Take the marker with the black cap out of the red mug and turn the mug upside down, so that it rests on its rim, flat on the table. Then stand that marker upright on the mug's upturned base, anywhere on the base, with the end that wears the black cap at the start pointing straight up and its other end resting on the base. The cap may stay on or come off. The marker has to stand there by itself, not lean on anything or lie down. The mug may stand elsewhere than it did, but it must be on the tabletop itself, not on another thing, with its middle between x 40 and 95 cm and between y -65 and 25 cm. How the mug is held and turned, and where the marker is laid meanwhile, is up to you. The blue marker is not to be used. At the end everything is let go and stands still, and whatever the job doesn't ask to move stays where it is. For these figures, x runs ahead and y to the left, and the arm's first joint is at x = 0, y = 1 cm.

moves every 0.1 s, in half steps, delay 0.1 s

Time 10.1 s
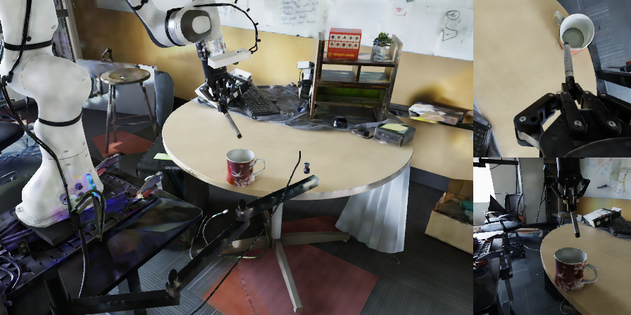C530 R492619535521597488422510438018e407490478

R482558573477466473490
R484564574477466473490
R486568572477464473490
R490570572477464471490
R496570574479464469490
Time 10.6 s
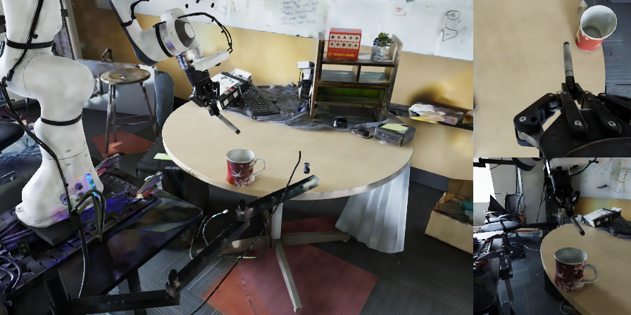C530 R485629547541590483443511419018e408492488

R500572576479466469490
R502576576479466469490
R504578574477466469490
R506582570477464467490
R510582566475464465490
